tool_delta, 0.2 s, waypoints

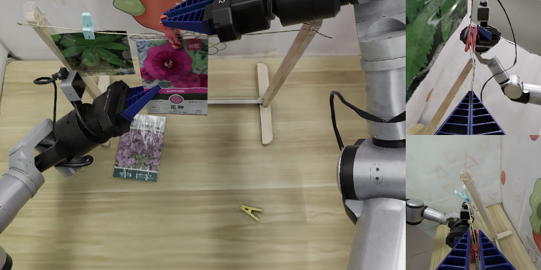R -50 497 287, -95 32 1, 13 34 93, 15. L -85 625 224, 77 -56 30, -2 -50 -87, 2. Camera 954, 0 98 21, 100 0 0

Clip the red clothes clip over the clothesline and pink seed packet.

R495505500500497501520 L500500500500500500513
